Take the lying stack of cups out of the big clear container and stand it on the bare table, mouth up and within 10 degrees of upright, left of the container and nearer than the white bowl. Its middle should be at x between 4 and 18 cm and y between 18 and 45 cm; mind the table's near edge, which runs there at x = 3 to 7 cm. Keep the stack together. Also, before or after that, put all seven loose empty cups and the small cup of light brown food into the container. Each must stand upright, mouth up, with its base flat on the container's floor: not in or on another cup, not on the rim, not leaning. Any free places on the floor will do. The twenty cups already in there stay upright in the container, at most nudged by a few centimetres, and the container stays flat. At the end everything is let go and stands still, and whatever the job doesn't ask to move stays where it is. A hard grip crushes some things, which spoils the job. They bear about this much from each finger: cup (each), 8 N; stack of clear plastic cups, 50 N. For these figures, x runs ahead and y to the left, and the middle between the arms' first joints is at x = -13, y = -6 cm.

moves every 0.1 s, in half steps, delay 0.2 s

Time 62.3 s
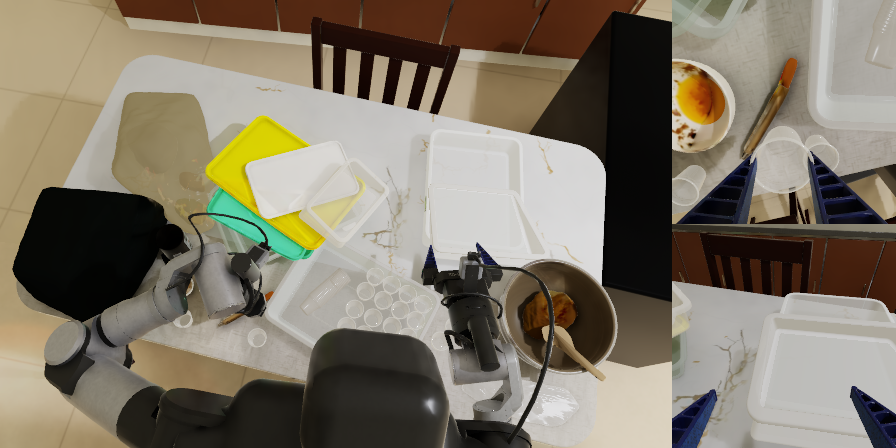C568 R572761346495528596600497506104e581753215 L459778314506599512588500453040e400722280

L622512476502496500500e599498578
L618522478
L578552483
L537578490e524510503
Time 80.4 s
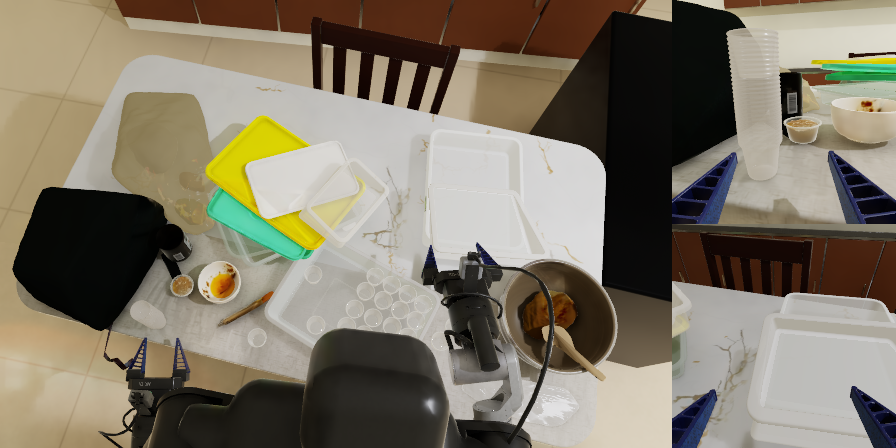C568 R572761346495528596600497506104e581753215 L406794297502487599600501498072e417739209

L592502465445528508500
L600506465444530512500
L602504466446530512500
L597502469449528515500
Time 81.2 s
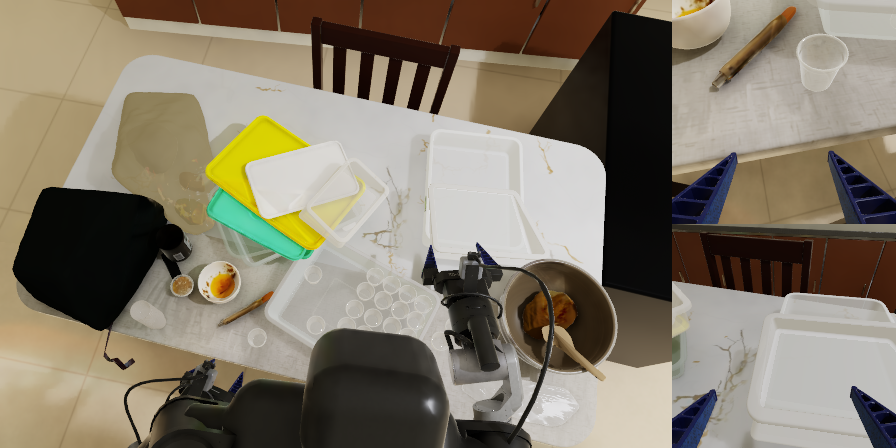C568 R572761346495528596600497506104e581753215 L443801284532564570591500459072e405705195

L448470587460532530500
L446472586459534534500
L445474582466532533500
L446478576473528531500
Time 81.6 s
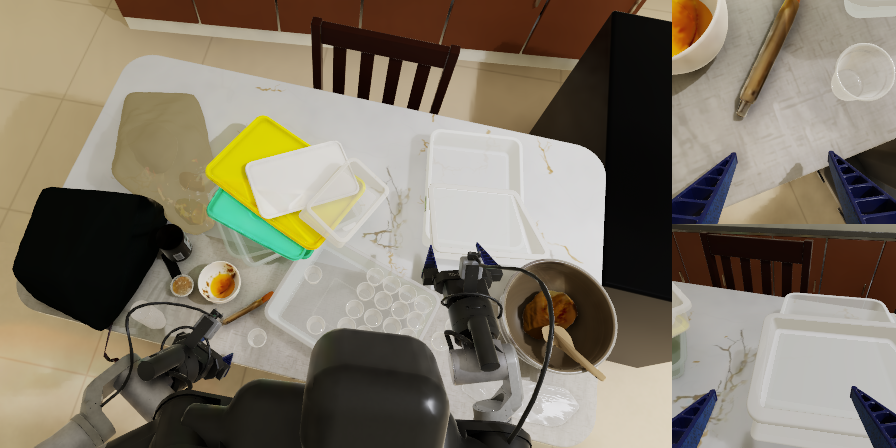C568 R572761346495528596600497506104e581753215 L436797297529588537581498441072e386701224

L443480577477528528500e509506607
L437478586482528525500e516540582
L443478590491522512500
L446478586499516504500
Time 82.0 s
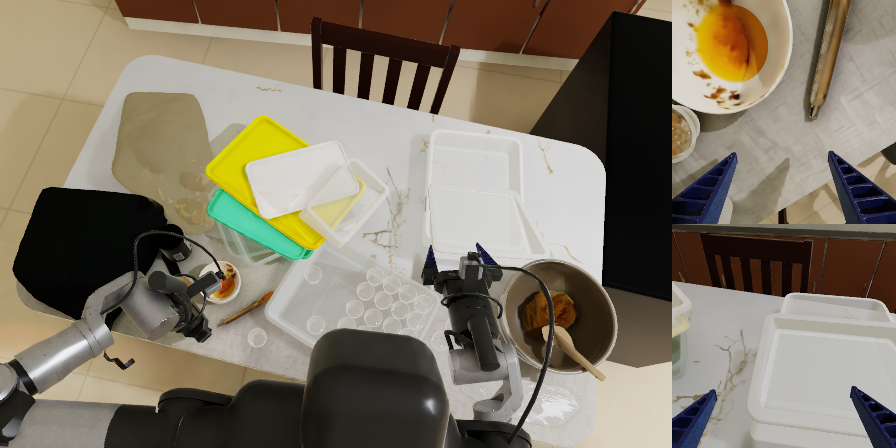C568 R572761346495528596600497506104e581753215 L424793311514598511565499424072e382695256

L450484567500508502500
L462488551500504500500
L476492534
L485496521
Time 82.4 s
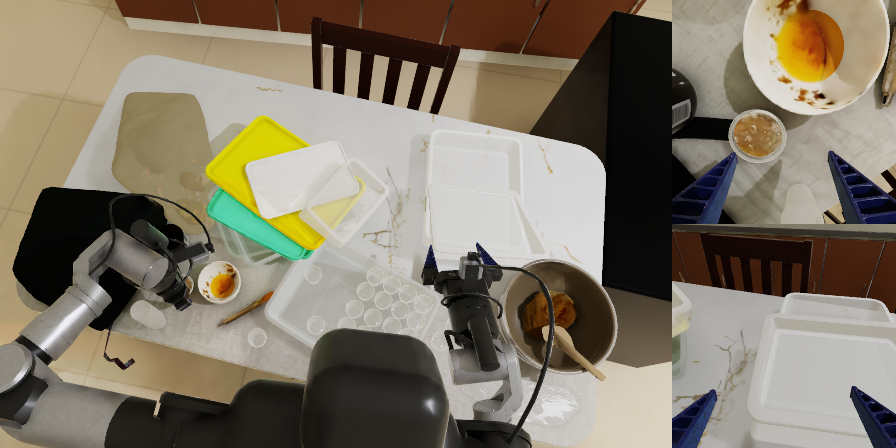C568 R572761346495528596600497506104e581753215 L414789327511599508556500417072e384700265

L494500509
hold
hold
hold
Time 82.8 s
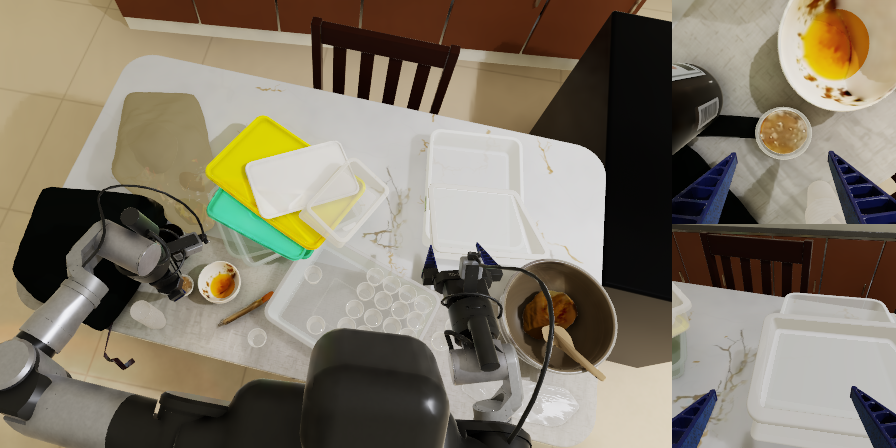C568 R572761346495528596600497506104e581753215 L411788331511599508556500417072e385701267

L500516498500500500495
L500530500500500500495
L500550500
L500562500
L502548498498500500495
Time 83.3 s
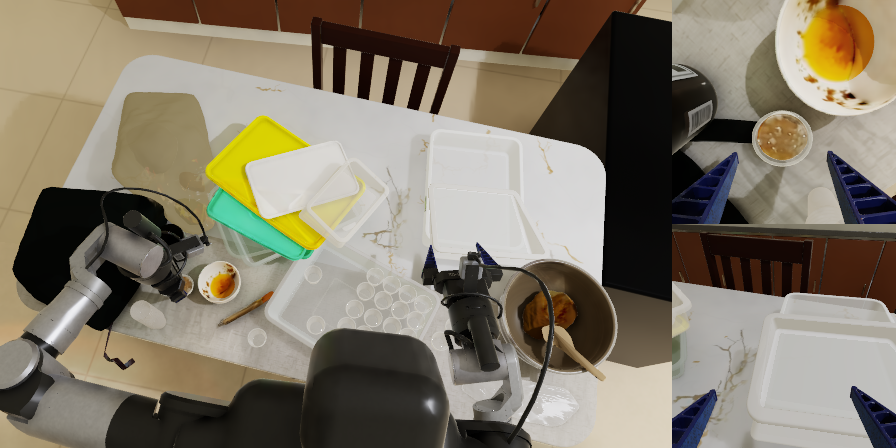C568 R572761346495528596600497506104e581753215 L411793331511599508556500417071e386704267

L500528500500500500495
L499512504502498500495
L500506500500498500495
L498502498500500500495
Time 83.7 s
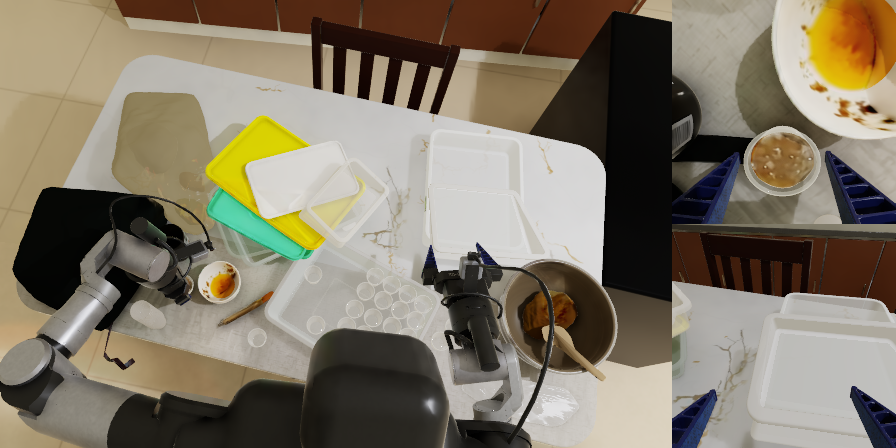C568 R572761346495528596600497506104e581753215 L412801331511599508556500417068e387709268

L498500500500500500495
L498500500500500500495
L500500500500500500495
L500500500500500500495
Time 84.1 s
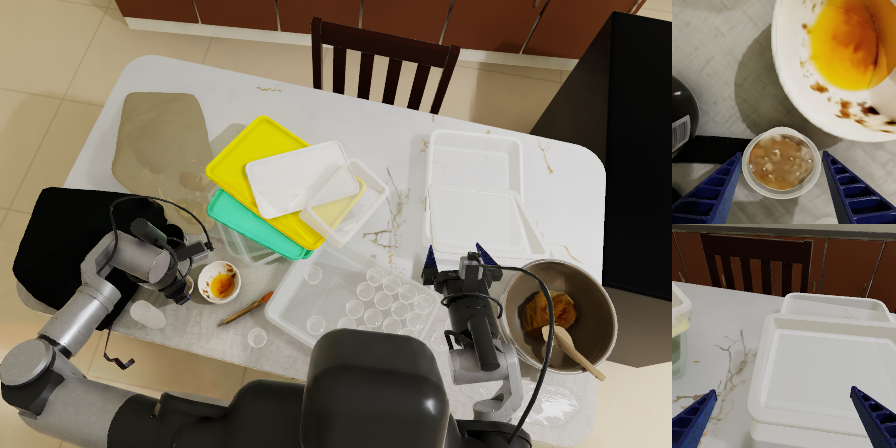C568 R572761346495528596600497506104e581753215 L411802331511599508556500417063e387710267

L498500500500500500495
L500500500500500500495
L500500500500500500495
L500500500500500500495
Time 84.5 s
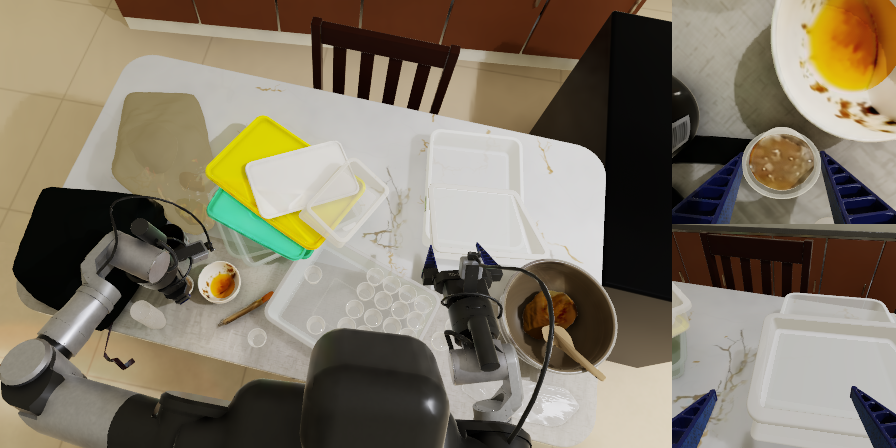C568 R572761346495528596600497506104e581753215 L411802331512599508556500417059e387710267

L500500500500500500495
L500500500500500500495
L500500500500500500495
L500500500500500500495
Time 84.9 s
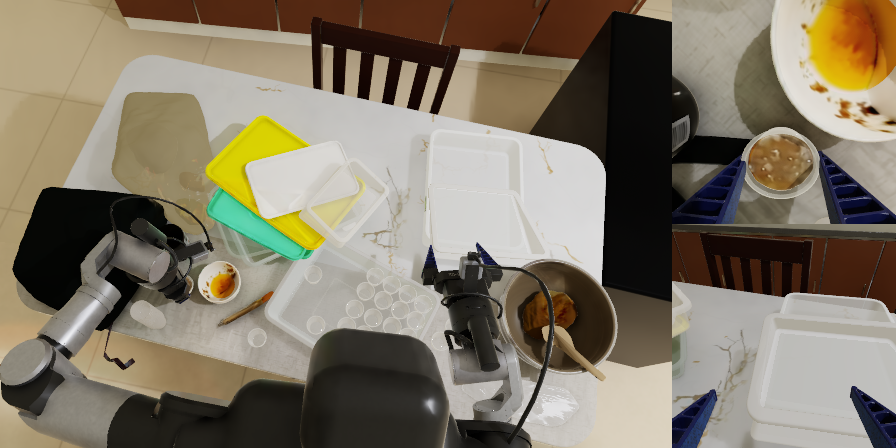C568 R572761346495528596600497506104e581753215 L411802331512599508556500417055e387710267

hold
L500486500500500500495
L500474500500500500508
L504444501
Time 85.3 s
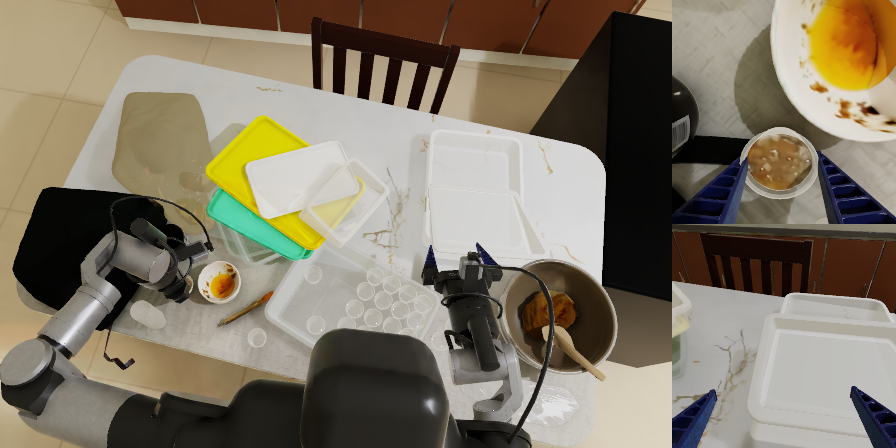C568 R572761346495528596600497506104e581753215 L411801330512599508556500417053e387709267

L511422498
L548414498
L584420492
L617450492
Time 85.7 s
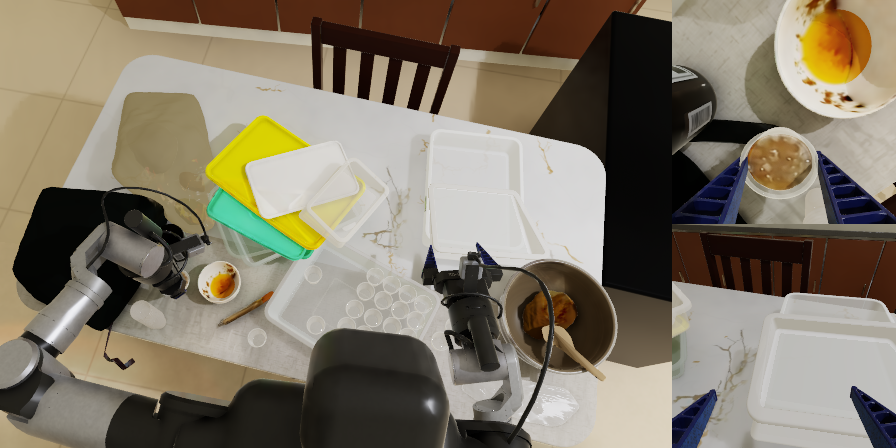C568 R572761346495528596600497506104e581753215 L413789330511599507557500418053e386703268

L627478492
L637496484
L634496487e554566561
L635498485e565560568
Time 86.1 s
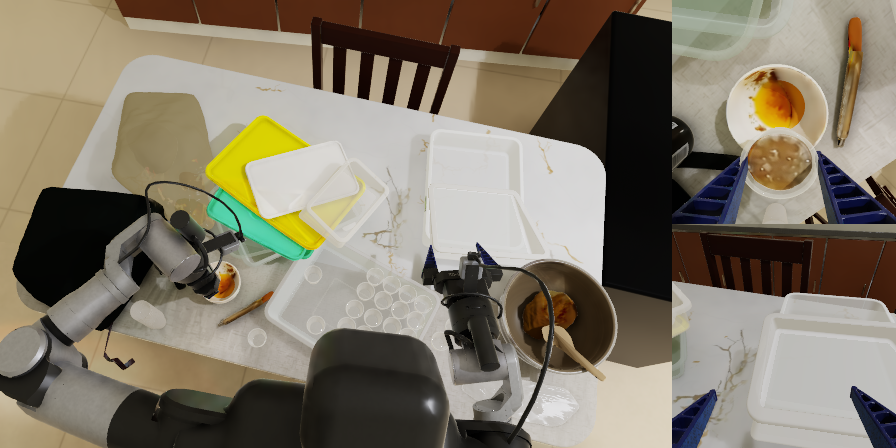C568 R572761346495528596600497506104e581753215 L436781328511599507558500418053e390705275

L637498486
L634500487
L632500487
L626510488e592512566
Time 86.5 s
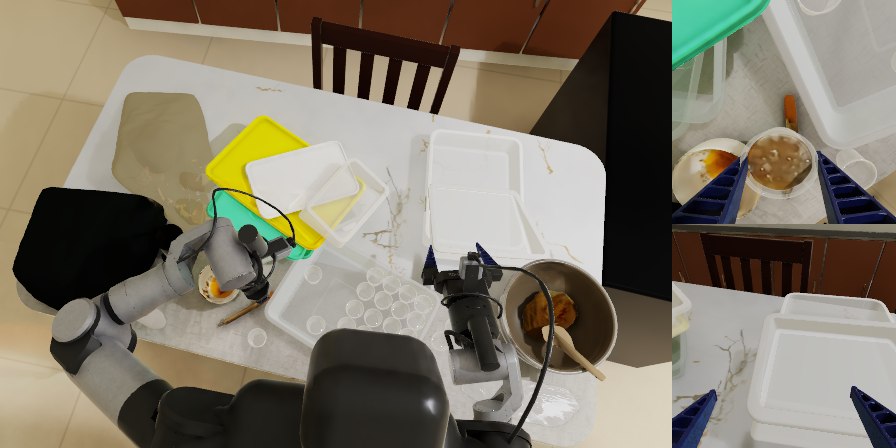C568 R572761346495528596600497506104e581753215 L464781325511599508557500418053e403717288

L623520489e595504559
L579552493
L540578495
L510578494
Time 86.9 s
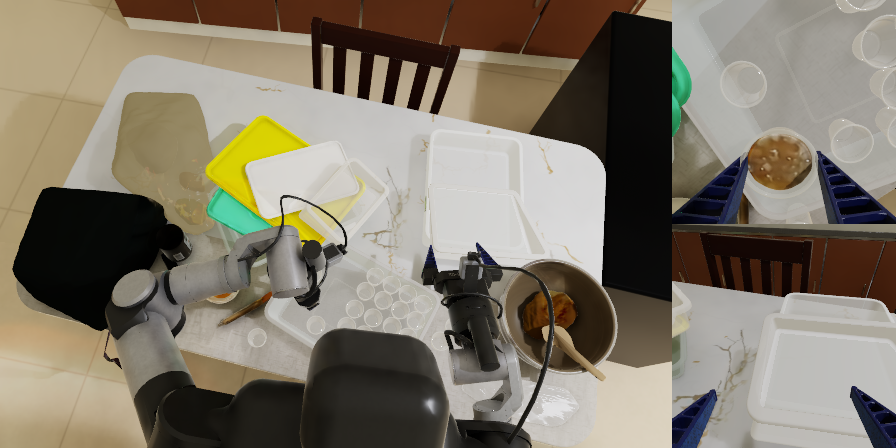C568 R572761346495528596600497506104e581753215 L489784323512599508556500417053e421722299

L501564494
L498544498e500504498
L499528496e502498502
L498512502500500502514
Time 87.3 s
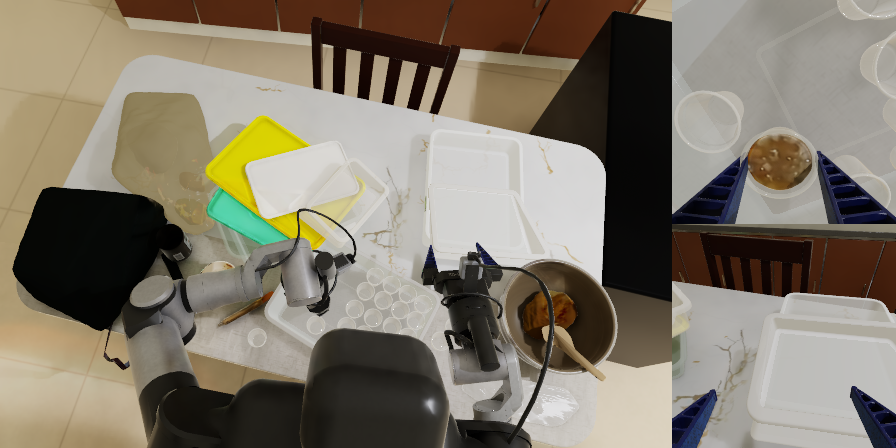C568 R572761346495528596600497506104e581753215 L492798322512599508556500417053e425727298

L500506502500500500510
L500502500500500500505
hold
hold
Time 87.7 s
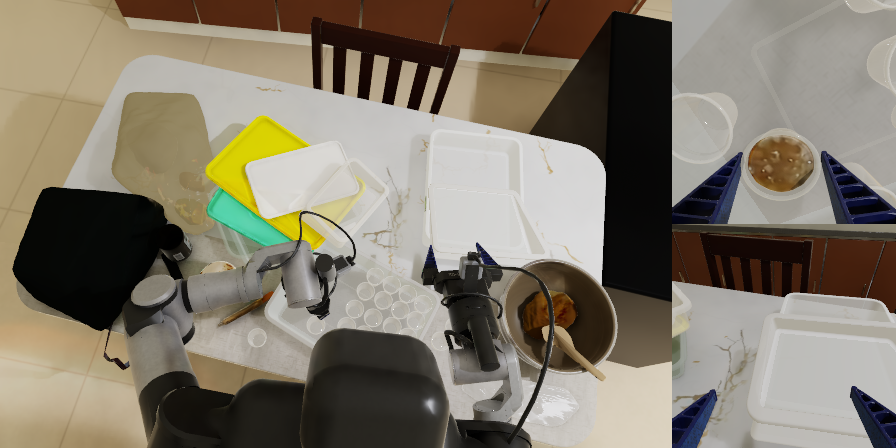C568 R572761346495528596600497506104e581753215 L492801322512599507556500417062e425727298

hold
L500490500
L500478500
L502446502
L500424502
L468424478500496502500
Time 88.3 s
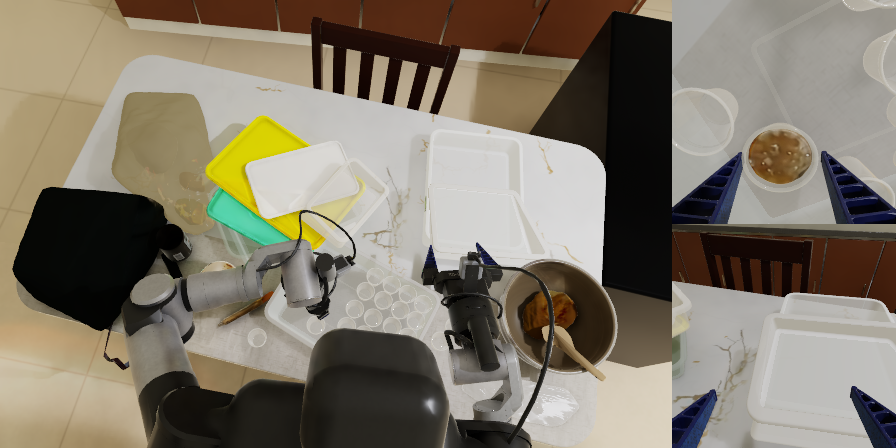C568 R572761346495528596600497506104e581753215 L492798322511599507557499418062e424726299

L435436452496490507500
L416470438494486509500e432454485
L411496433494486509500e426454473
L414506435493488511500
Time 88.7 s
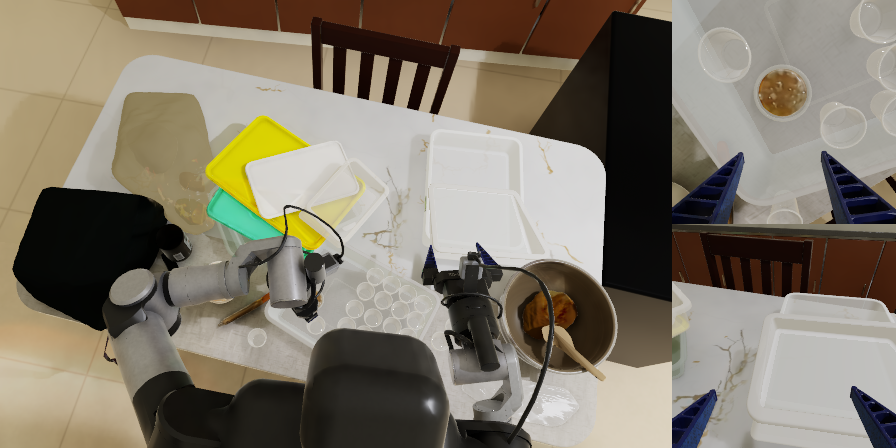C568 R572761346495528596600497506104e581753215 L482785315507600505562500421062e417719299

L428508438492490506500
L443506452495494503500
L457504464498496502500e463468475
L473502475e476470486
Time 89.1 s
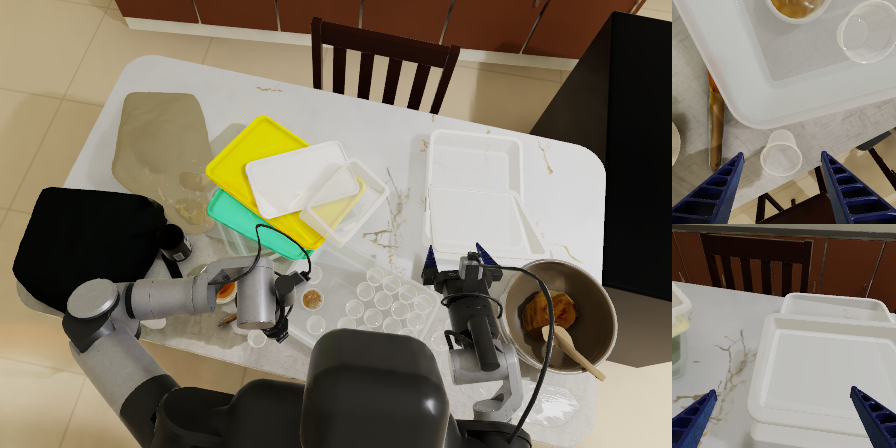C568 R572761346495528596600497506104e581753215 L465785303501600501568500427062e404712292

L481502483
L494500492
L499500496
hold
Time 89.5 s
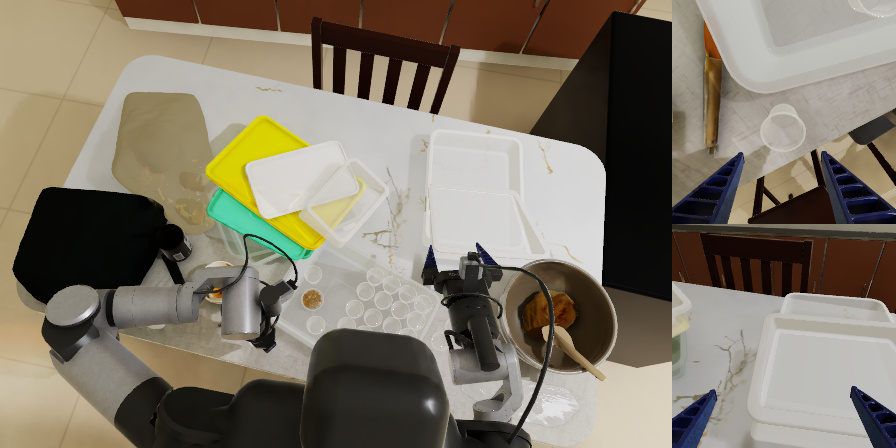C568 R572761346495528596600497506104e581753215 L460786299500600500570500428062e399708289

hold
L500514498498500500495
L500530498498500500495
L498550500500498502495
L498562498500500502495
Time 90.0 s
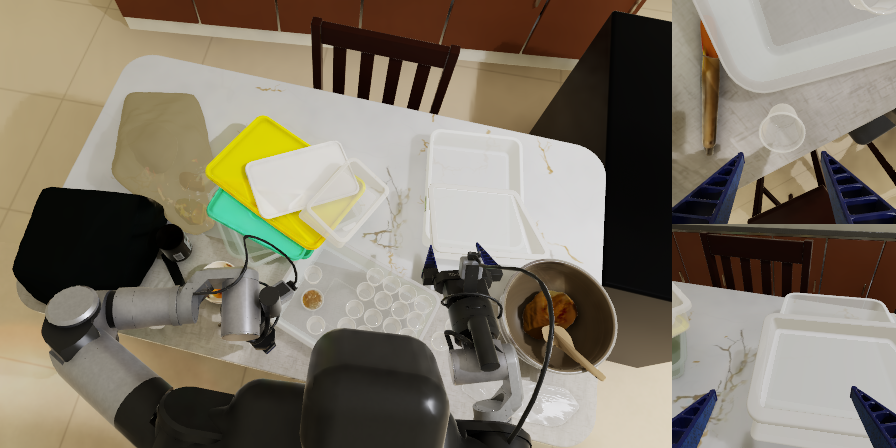C568 R572761346495528596600497506104e581753215 L460788298500600500569500428061e399709288

L499550494498500500495
L499532496498498500495
L498514500500500500495
L500504500500500500495
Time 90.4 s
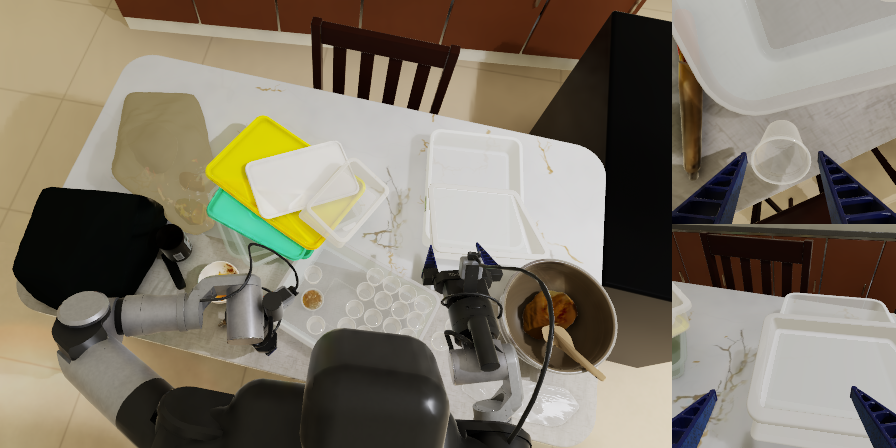C568 R572761346495528596600497506104e581753215 L460798298500600500570500428056e400714287

L500500500500500500495
L500500500500500500495
L500500500500500500495
L500500500500500500495
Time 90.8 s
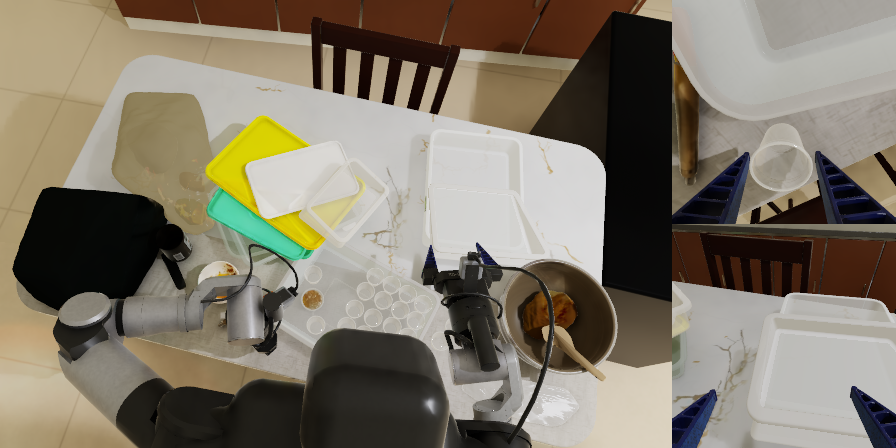C568 R572761346495528596600497506104e581753215 L460799298500600500570500428052e400715286

L500500500500500500495
L500500500500500500495
L500500500500500500495
L500500500500500500495
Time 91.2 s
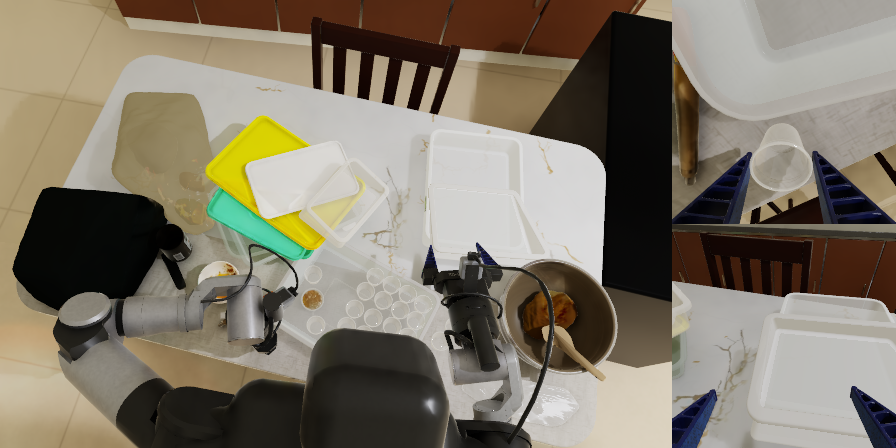C568 R572761346495528596600497506104e581753215 L460799298500600500570500428048e400715286

L500500500500500500495
L500500500500500500495
L500500500500500500495
L500500500500500500495
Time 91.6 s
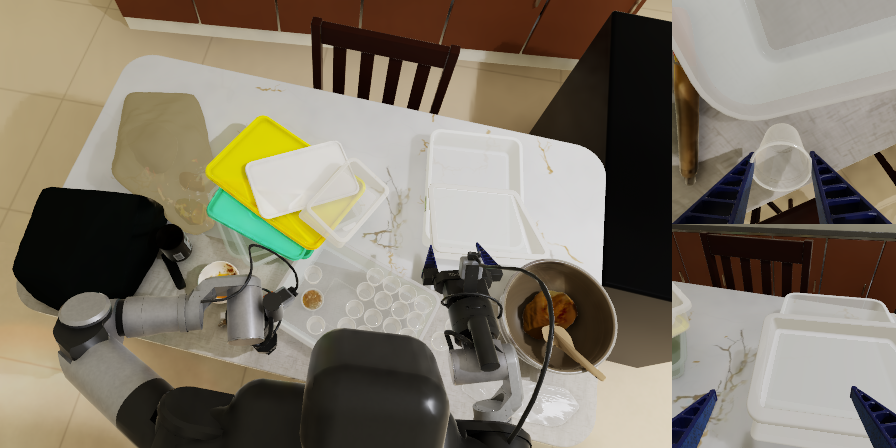C568 R572761346495528596600497506104e581753215 L460799298500600500570500428043e400715286

L500500500500500500495
hold
L500488502500500500495
L501474504500500500508
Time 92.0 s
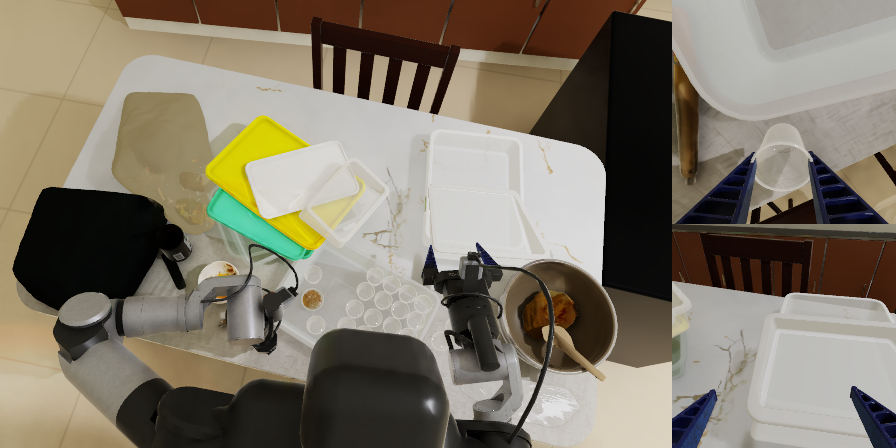C568 R572761346495528596600497506104e581753215 L460799298500600500570500428041e400714287

L505440515
L505414522
L531410552
L553416572
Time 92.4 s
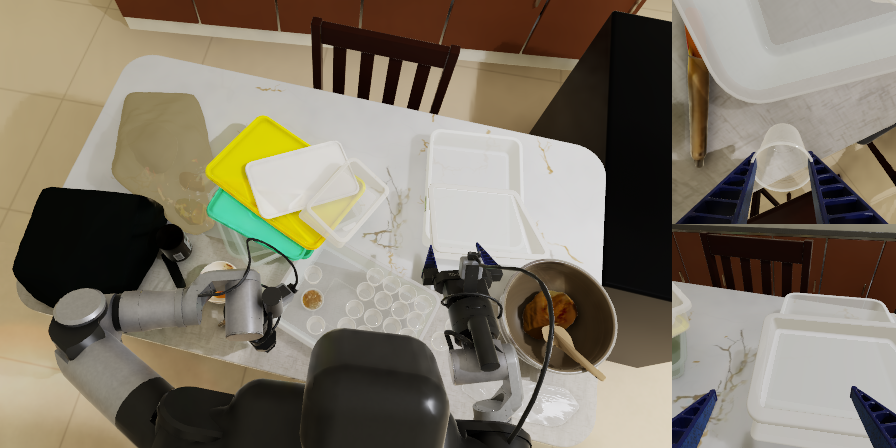C568 R572761346495528596600497506104e581753215 L460791299499600498570499428041e401711289

L587458569
L608498555
L576550526e573520539
L535584510e534522512
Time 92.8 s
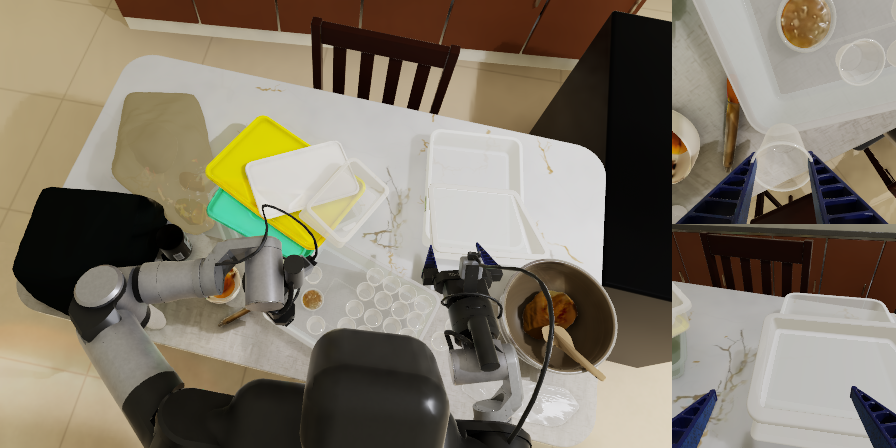C568 R572761346495528596600497506104e581753215 L473779311500600500570500428041e411709299

L504584499
L501568496
L496546499
L498528498
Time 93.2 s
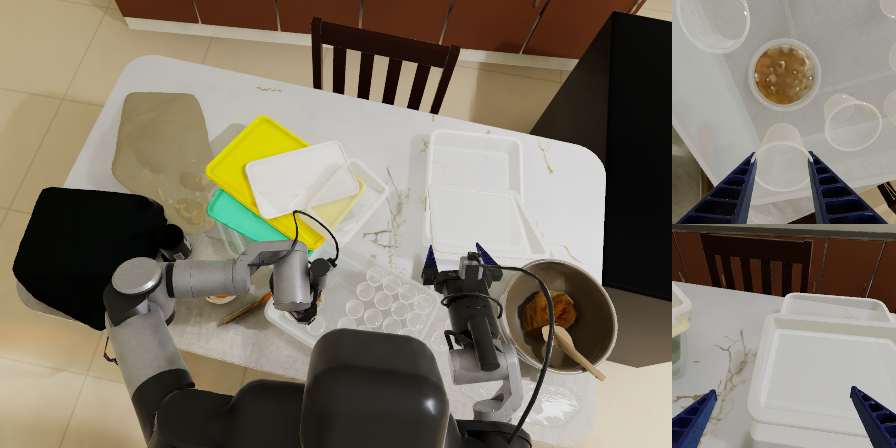C568 R572761346495528596600497506104e581753215 L481793313500600501570500428041e420715303

L500514500498500500514
L500506498498500500510
L500502498500500500505
hold
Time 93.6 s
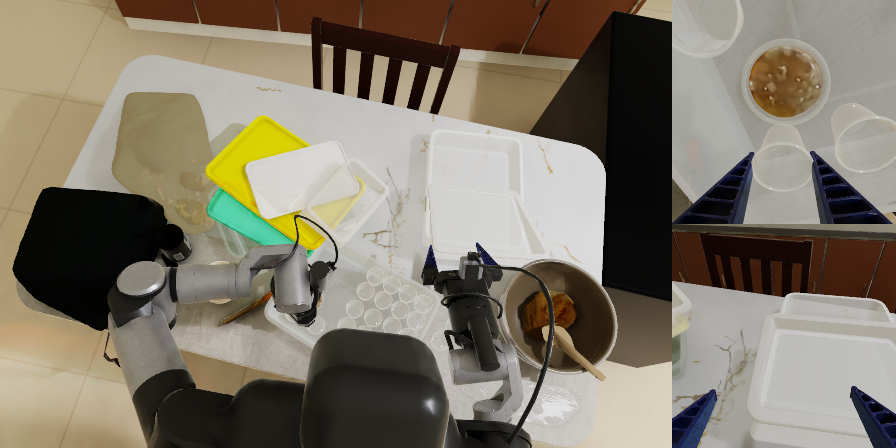C568 R572761346495528596600497506104e581753215 L481798313500600500570500428047e421717302

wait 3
R503504488 L500488500
R505508477498498500500 L500474500
R508520455482482498493 L490440506502498500500
R514526440468470497493 L480414506502496500500
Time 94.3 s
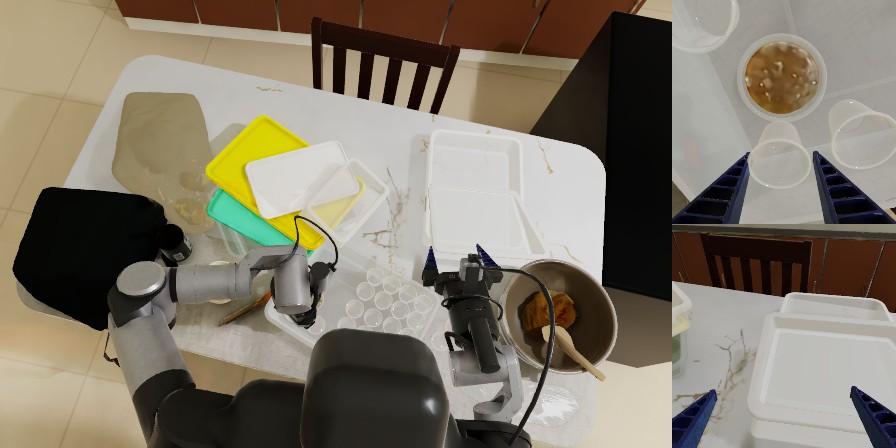C568 R572762345495528596600497506104e584750214 L481797312500600499569499428049e420716302

R522522437459464489489 L440414513502474498511
R518522440456458486492 L402428515502452498511
R519518443457456480488 L378446515502442500519
R523522444456456478492 L376458513502440500514
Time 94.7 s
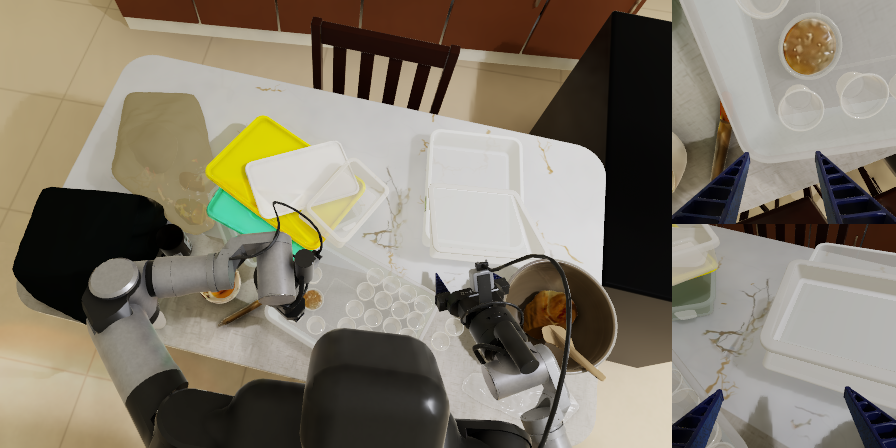C568 R574768332474552582595500530092e607734213 L471782313500600499579500439055e412707299

R521522443457456474489 L384468513500444500515
R523522444460456470492 L397470511500450500510
R518524440462456469488 L416476510502464500507
R519522443465458465491 L430480509502480500500
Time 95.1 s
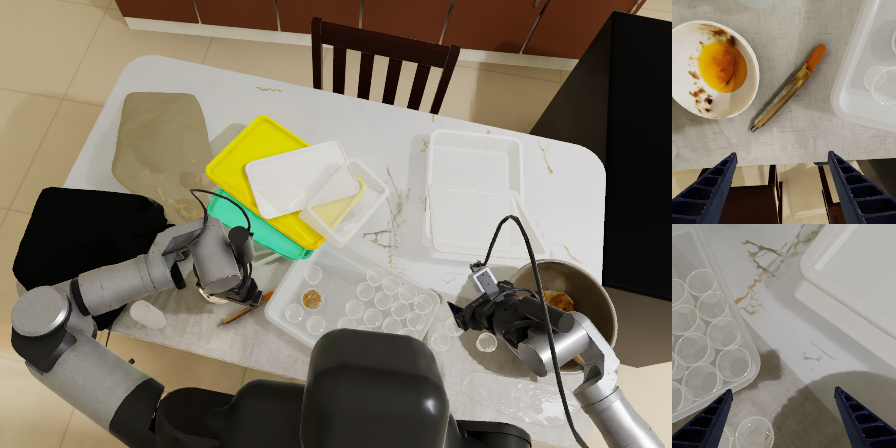C568 R577772319463579549580499561078e625708226 L447773315500600499597500476074e394694285

R517522442469456464490 L456488504500492500500
R515522442472456463494 L472492506
R512522445480468469500 L489496504
R507518450488476479500 L495498505
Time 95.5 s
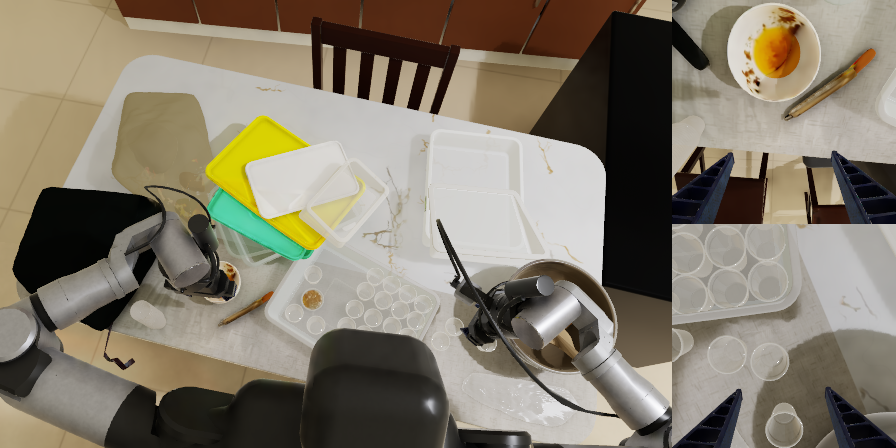C568 R581777306476596516556500583064e627701240 L434770316500600500599500489077e389685277

R507514461494488490500
R503510476
R505504489
hold
